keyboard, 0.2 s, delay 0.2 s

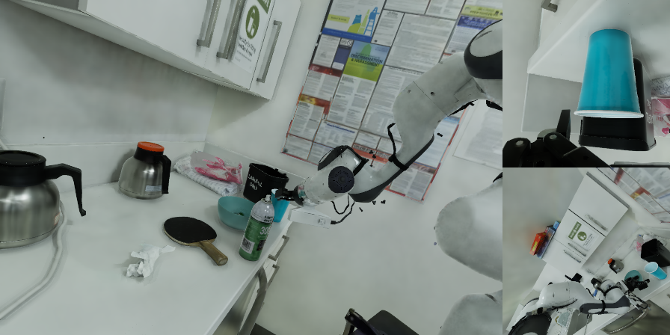R 236 283 918, -9 53 84, -99 3 -12, 88. Camera 411, 6 22 97, 96 -29 0

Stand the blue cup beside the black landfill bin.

> x1
